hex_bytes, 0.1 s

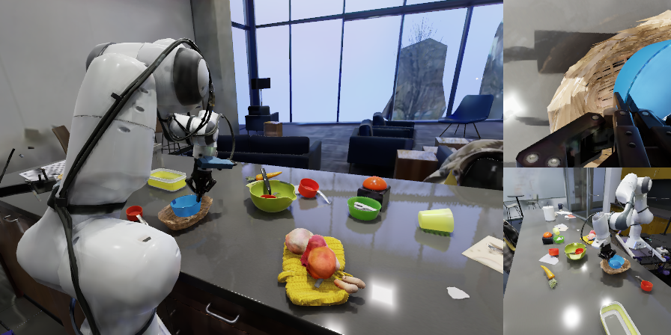R -235 426 880, -20 96 -20, -77 -27 -57, 2. Camera 504, -2 33 95, 100 6 0

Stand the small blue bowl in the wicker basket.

8017F882680780D801FFF
